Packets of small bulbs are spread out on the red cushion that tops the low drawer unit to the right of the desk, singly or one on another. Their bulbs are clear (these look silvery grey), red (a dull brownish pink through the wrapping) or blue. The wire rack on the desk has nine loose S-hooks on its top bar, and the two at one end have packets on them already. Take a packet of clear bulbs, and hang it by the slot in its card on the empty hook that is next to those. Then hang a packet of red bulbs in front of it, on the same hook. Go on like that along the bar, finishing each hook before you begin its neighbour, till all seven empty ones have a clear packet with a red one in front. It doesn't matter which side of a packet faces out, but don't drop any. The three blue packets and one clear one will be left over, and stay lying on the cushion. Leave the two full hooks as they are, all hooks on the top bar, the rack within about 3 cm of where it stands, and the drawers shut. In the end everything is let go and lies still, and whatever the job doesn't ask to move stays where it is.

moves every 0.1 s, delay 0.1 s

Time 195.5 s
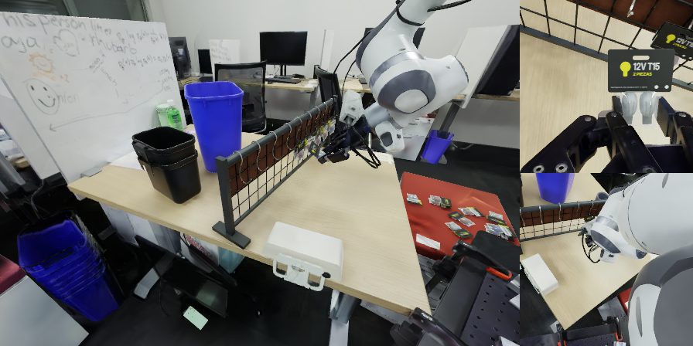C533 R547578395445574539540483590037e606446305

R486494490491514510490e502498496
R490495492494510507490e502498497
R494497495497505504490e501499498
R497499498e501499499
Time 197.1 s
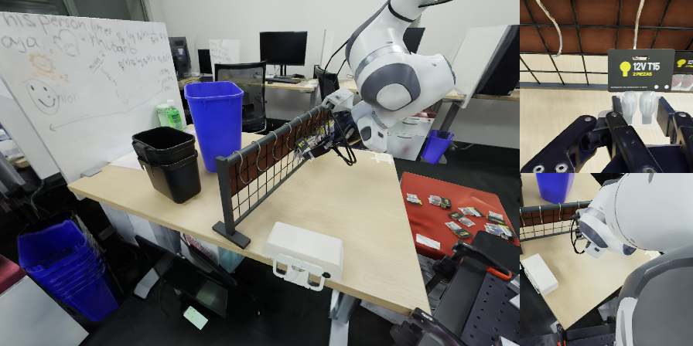C533 R536575394442571541557500582037e604447304

R497505503
R497506503
R496506504
R496506504
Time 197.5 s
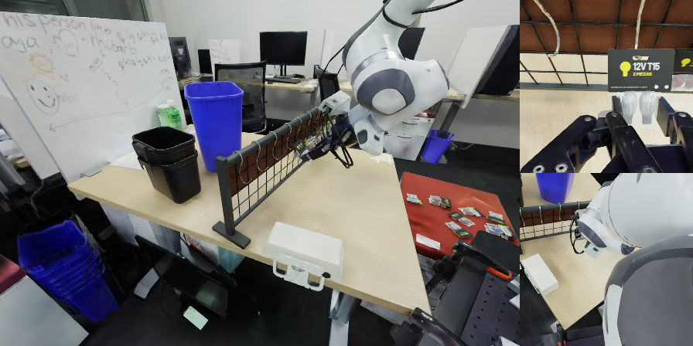C533 R535578395442571540557500582037e602449306

R495507504501500502490
R495508505503500504490
R495509506504501506490
R495508506505501506490
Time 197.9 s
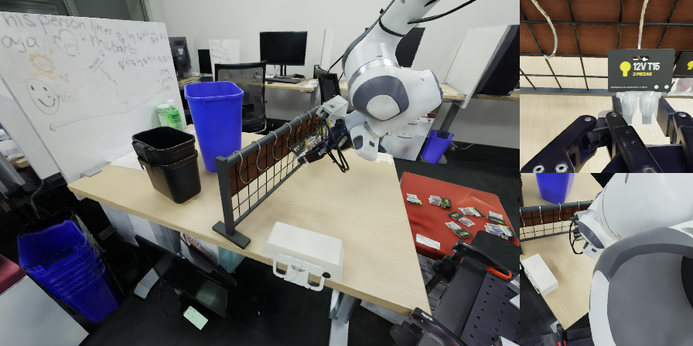C533 R533581396439568542557501582037e599450307

R494507503504500505490
R497504502503500503490
R497503503502500503490
R495502504503500504490
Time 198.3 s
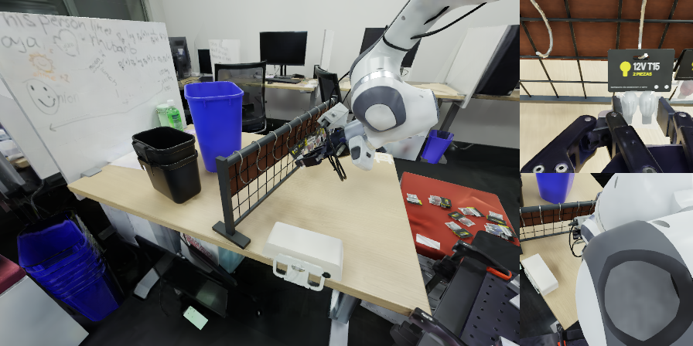C533 R531583397436562545557500582037e597452308

R494504504504500504490
R495505504504500504490
R497502503502500503490
hold
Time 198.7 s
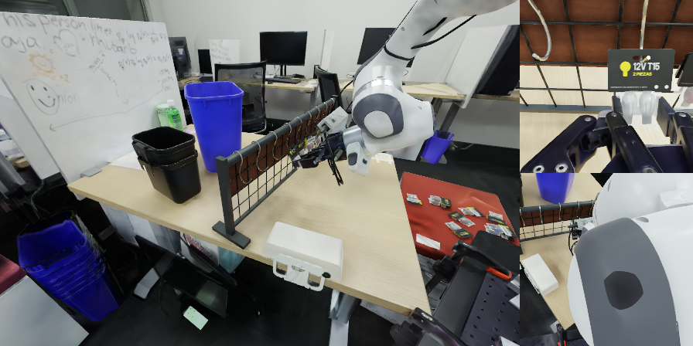C533 R529585399432556548557500582037e595454309

hold
hold
hold
hold
R500499500500500500515
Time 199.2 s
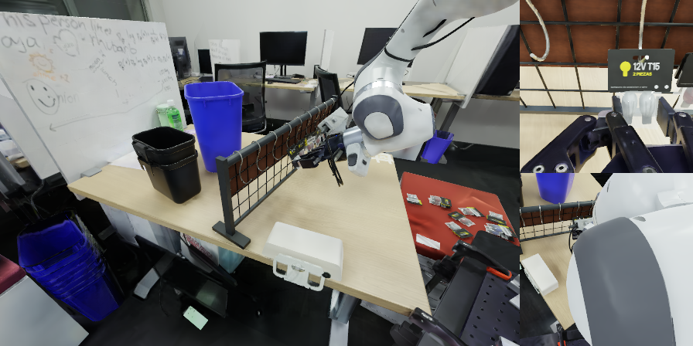C533 R529585399432555548557500582037e594454309

R500499499500500499515
R500499499500500499515
R500500500500500500506
hold
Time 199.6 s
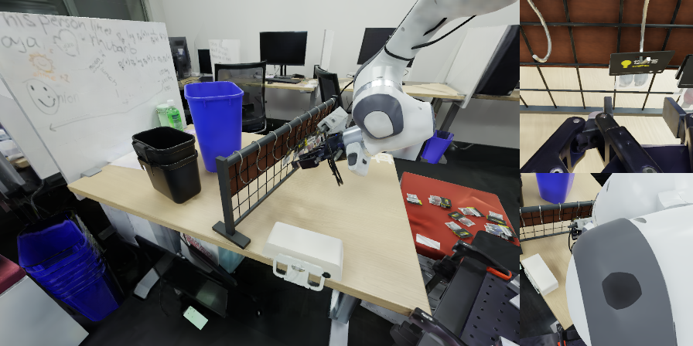C533 R529584399432555548557500582052e594454309

hold
hold
hold
hold
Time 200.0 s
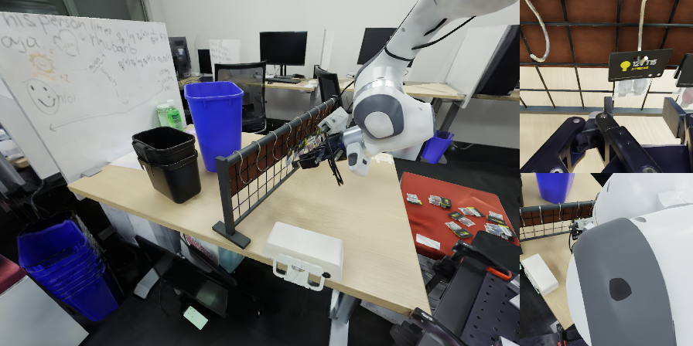C533 R529584399432555548557500582052e594454309

hold
hold
R506494496500500500506
R512489493500500500506
R522479490503499496500
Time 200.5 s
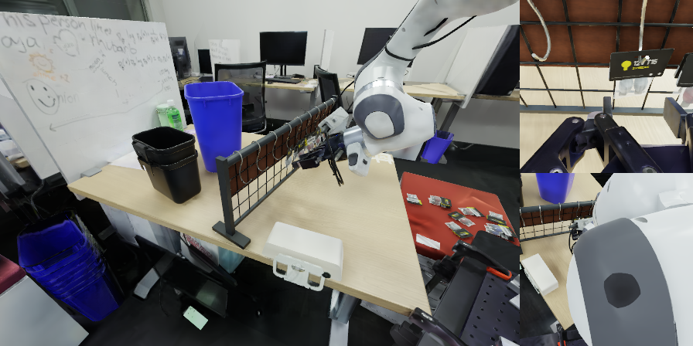C533 R530584399432555548557500582056e596453309

R527474491507498492500
R531470493509498490500
R532469495510497489500
R536469500510497488500
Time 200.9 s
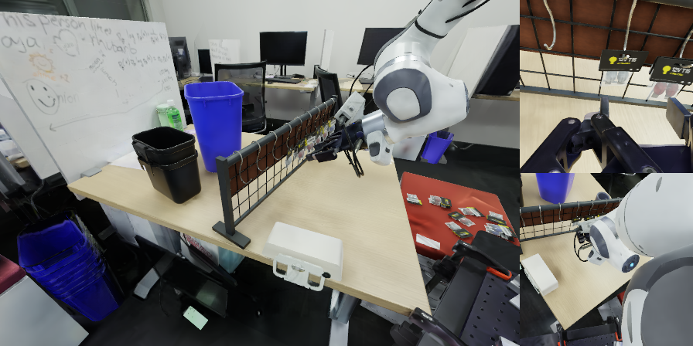C533 R541574396437558551553485583058e608446304

R535468502510497488500
R528474503508497490500
R522480503506498492500
R511491501502499496500
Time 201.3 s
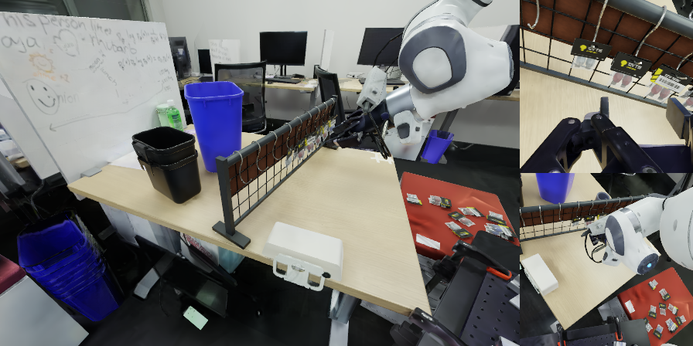C533 R554562397444561556545466582058e622440299

R504497500
hold
hold
hold
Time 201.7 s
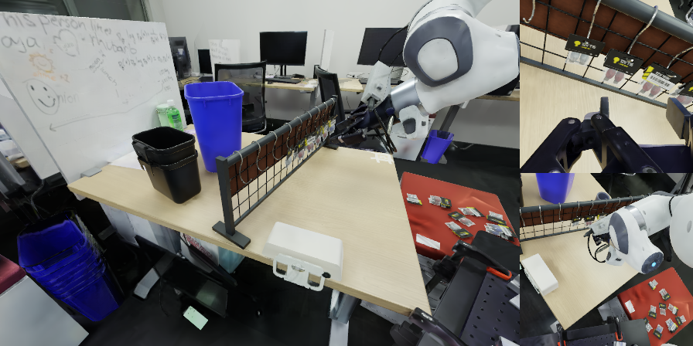C533 R556560397445562556544464582058e624440299

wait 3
R501500503502499499500e498500501
R505500514505497496500e494502503
R513500530509495492500e488504508
R521500547514493488500e482506513
R527500556517490484500e479509517
